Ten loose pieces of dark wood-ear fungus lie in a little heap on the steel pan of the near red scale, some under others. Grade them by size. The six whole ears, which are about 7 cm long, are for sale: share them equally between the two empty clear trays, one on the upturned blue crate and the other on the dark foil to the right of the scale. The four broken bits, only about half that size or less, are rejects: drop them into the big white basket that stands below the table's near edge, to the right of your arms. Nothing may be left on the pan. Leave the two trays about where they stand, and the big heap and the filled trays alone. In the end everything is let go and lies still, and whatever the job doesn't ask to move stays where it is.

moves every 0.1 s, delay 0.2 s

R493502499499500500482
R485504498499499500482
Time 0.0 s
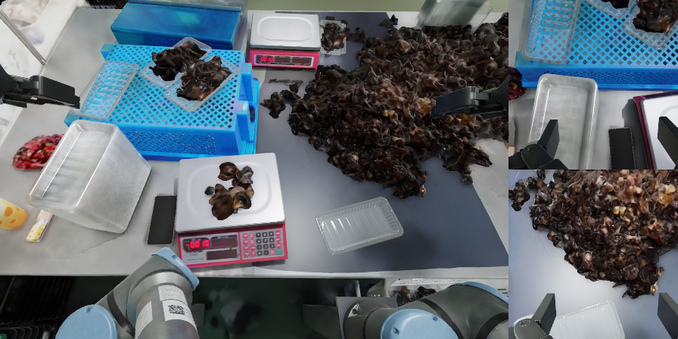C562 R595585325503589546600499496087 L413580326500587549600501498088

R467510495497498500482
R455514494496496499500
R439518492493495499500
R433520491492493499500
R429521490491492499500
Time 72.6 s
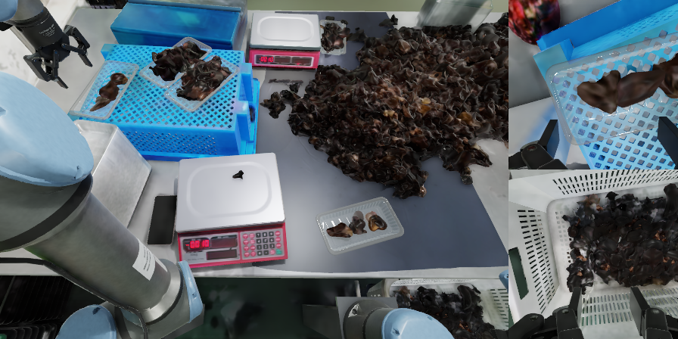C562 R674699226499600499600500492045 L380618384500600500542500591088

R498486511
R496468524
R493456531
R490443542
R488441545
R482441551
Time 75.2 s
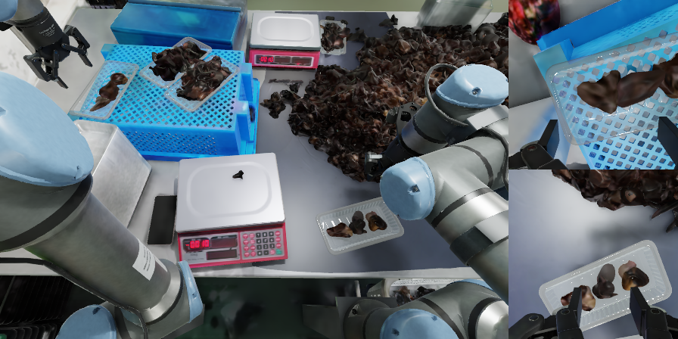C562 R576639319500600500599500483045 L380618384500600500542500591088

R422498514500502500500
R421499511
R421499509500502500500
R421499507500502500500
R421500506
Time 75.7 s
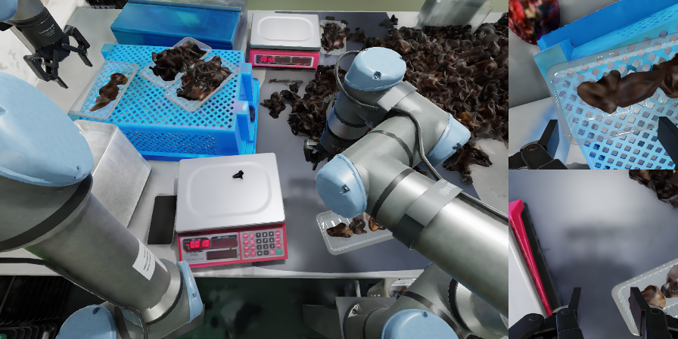C562 R541638325500600500598500481045 L380618384500600500542500591088

R421500506500502500500
R421500506
R426500506
R431501506501501500500
R450501504
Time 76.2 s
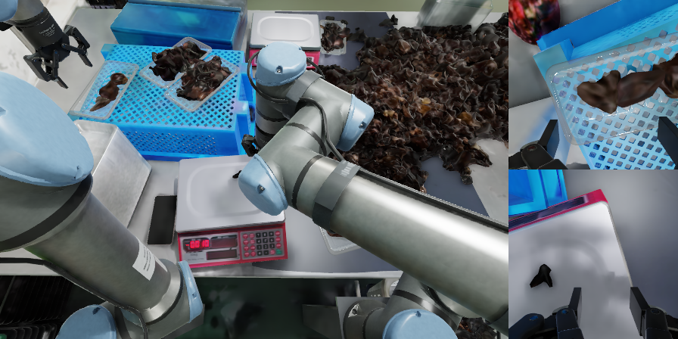C562 R506638328500600499598500478045 L380618384500600500542500591088

R465500503
R485500501
R493500501
hold
hold
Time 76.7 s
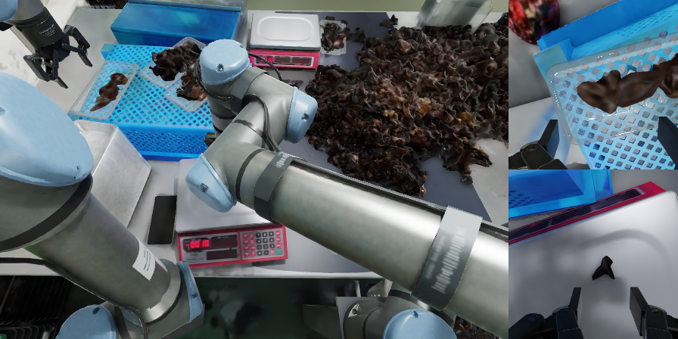C562 R491638329500600500597500478045 L380618384500600500542500591088

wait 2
R501507500500498500500
R500514500500496500500
R501529500500492499500
R501537500499491499500
R501536499499493499500
R500528499
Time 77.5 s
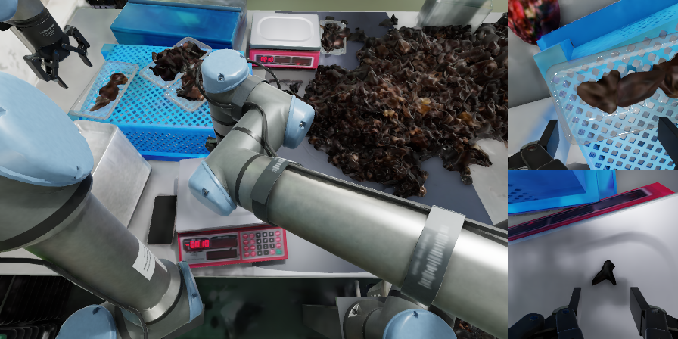C562 R491646330501600500599499485045 L380618384500600500542500591088

R501520500
R501517500
R501512500
R501509500
R501505500
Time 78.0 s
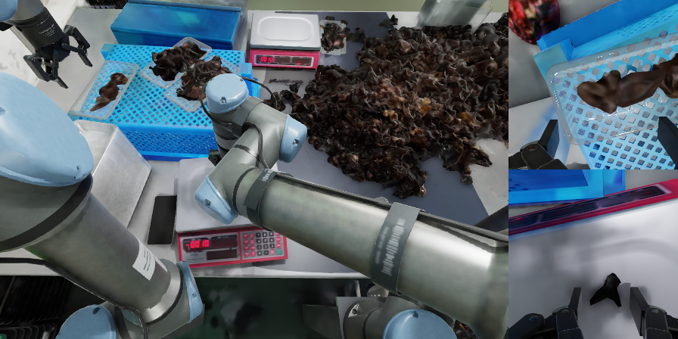C562 R491656330501600500599499488045 L380618384500600500542500591088

R501503500
R501501500500500500460
R501501500500500500460
R500501500500500500460
R500500500500500500469
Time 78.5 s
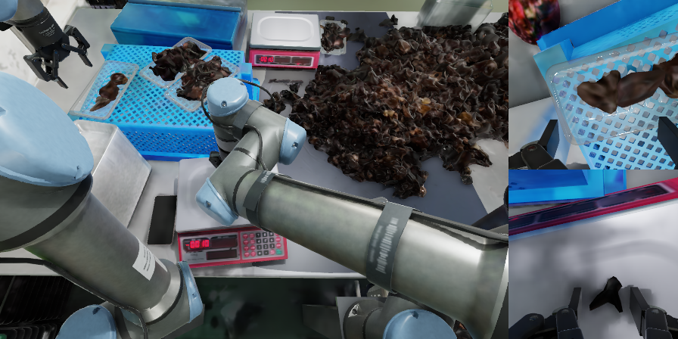C562 R491657330501600500599499488031 L380618384500600500542500591088

R500497500500500500478
R500494500500500500478
R500488500500500501478
R499483500
R499471500
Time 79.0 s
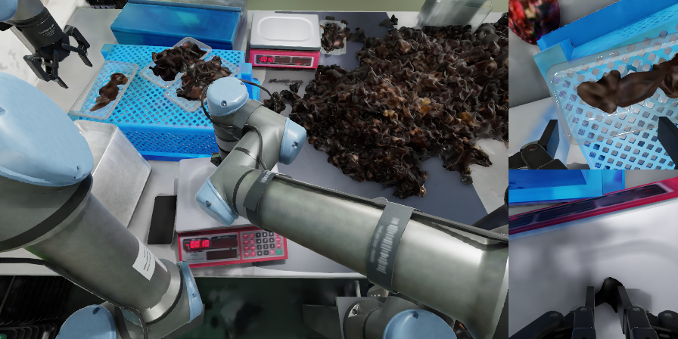C562 R491656329501600499599499488022 L380618384500600500542500591088

R499461500
R499462500
R499469500
R499484500
R499491500
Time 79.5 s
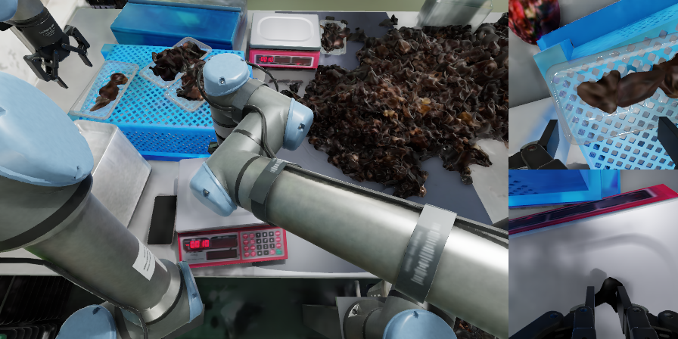C562 R491643329500600499599499488021 L380618384500600500542500591088

hold
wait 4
R509499499
R517499498
R540499497
R554500496
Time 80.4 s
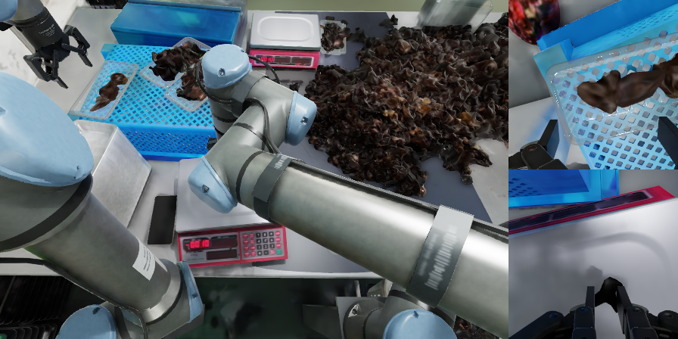C562 R494640329500600500599500488021 L380618384500600500542500591088

R571499495
R576499495
R580498494
R580498494
R580498493
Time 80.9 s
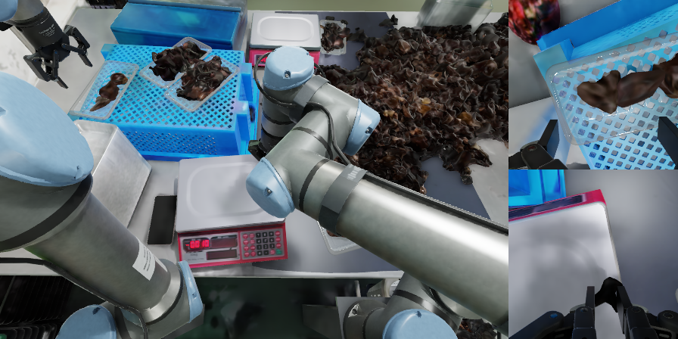C562 R523640327500600500599500488021 L380618384500600500542500591088

R580499493
R580500490
R579501488
R579502485
R578502483
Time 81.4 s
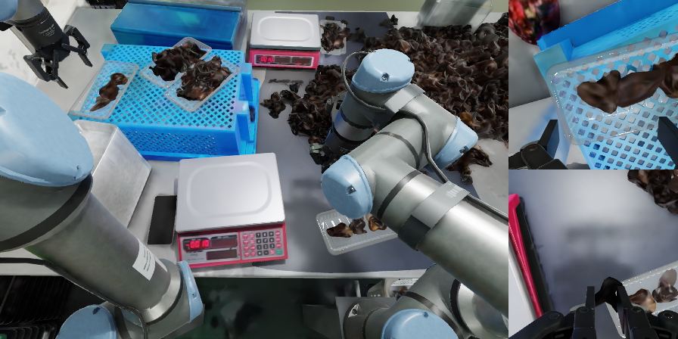C562 R559639323500600500599500488021 L380618384500600500542500591088

R578504480
R577505477
R575507473
R574507470
R572509465
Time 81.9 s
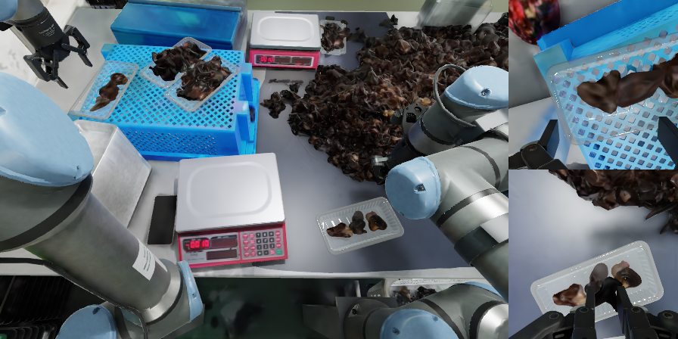C562 R593640314500600500599500488021 L380618384500600500542500591088

R570510463
R567512458
R565513456
R562515451
R559516449
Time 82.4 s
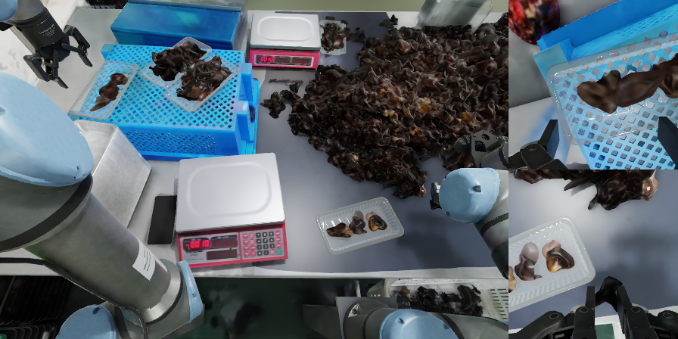C562 R624644297500600500599500488021 L380618384500600500542500591088

R556520446
R554522445
R551527444
R549529444
R545536443
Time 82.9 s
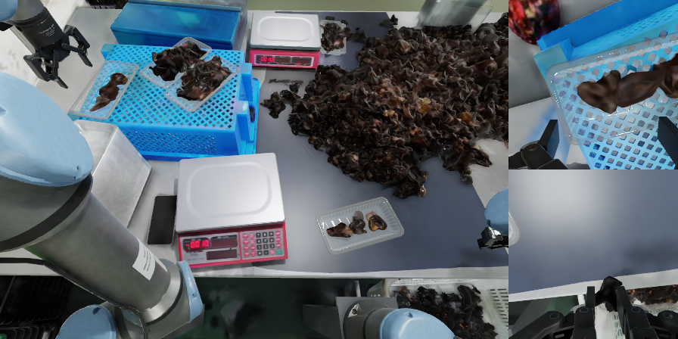C562 R650653273500600500599500488021 L380618384500600500542500591088

R543539443
R536547444
R531550445
R522557447
R517560449
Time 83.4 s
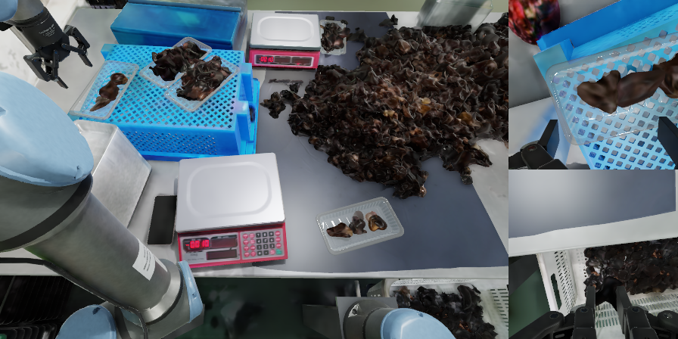C562 R668671248500600500599500488021 L380618384500600500542500591088

R511560454
R509556458
R506541469
R504530478
R501514490
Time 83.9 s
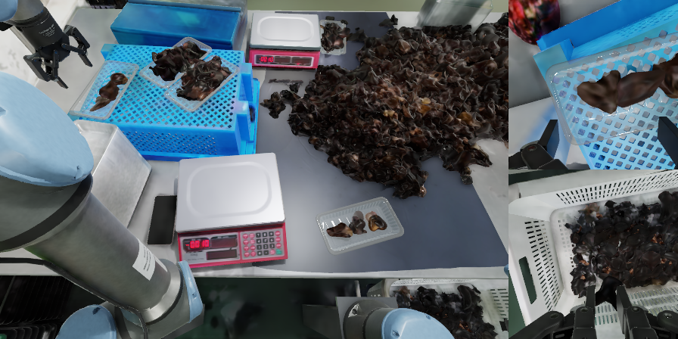C562 R674695228500600500599500488021 L380618384500600500542500591088

R499507495
R499501499500500500524
R499501499500500500524
R499501499500500500524
R499501499500500500518
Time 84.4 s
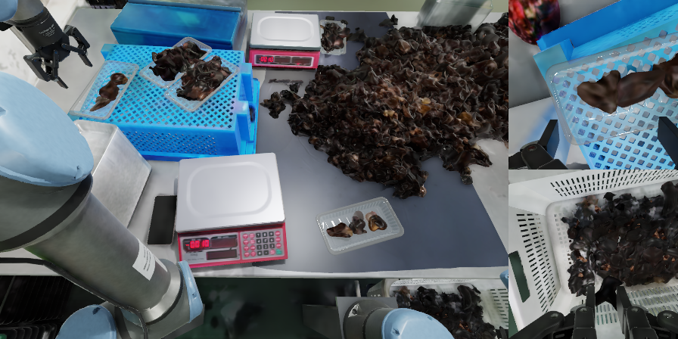C562 R675698226500600500599500488027 L380618384500600500542500591088

R499501499500500500506
hold
hold
hold
hold
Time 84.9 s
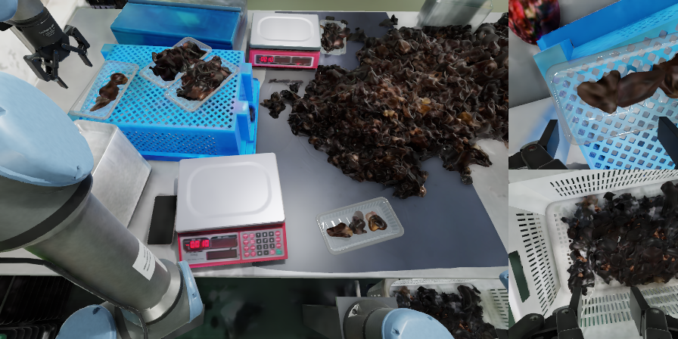C562 R674698226500600500599500488045 L380618384500600500542500591088

hold
R500494500
R500487500
R501471500
R501461501
R502453501500500499540
R501454501500500499540
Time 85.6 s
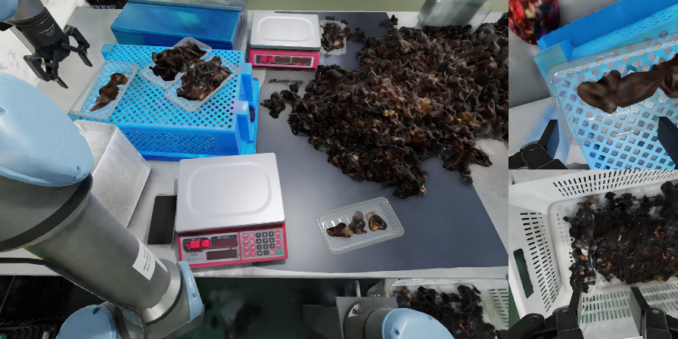C562 R674691226500600500599500488045 L380618384500600500542500591088

R502463501500500499540
R501474501500500500532
R501488501500500500520
R501494501500500500508
hold
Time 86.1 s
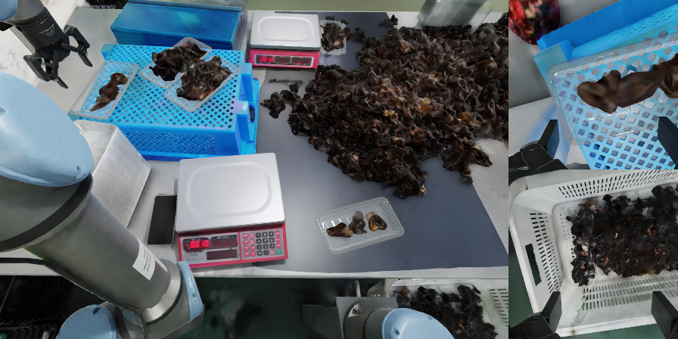C562 R674676226500600499599500488087 L380618384500600500542500591088

hold
hold
hold
hold
hold
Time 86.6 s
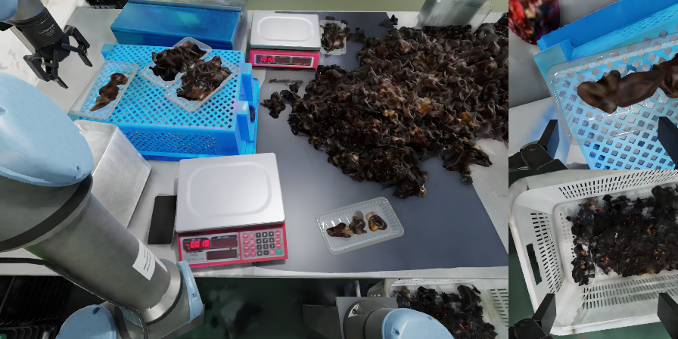C562 R674676226500600499599500488087 L380618384500600500542500591088

hold
hold
hold
hold
hold
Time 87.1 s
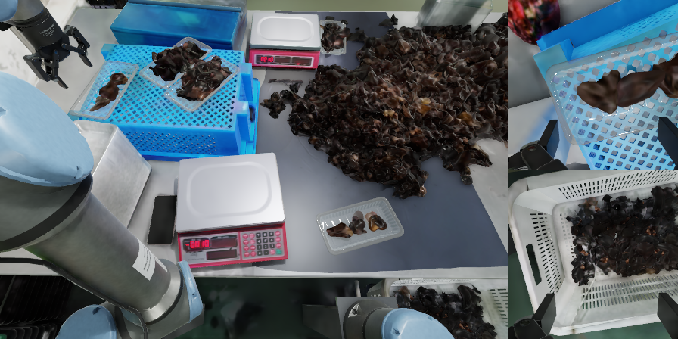C562 R674676226500600500599500488087 L380618384500600500542500591088

hold
hold
hold
hold
hold
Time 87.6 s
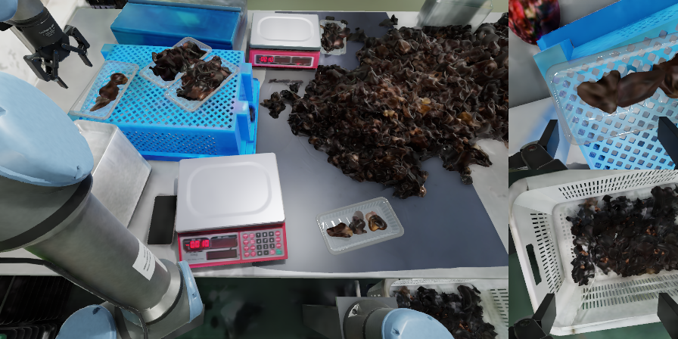C562 R674676226500600500599500488087 L380618384500600500542500591088

done
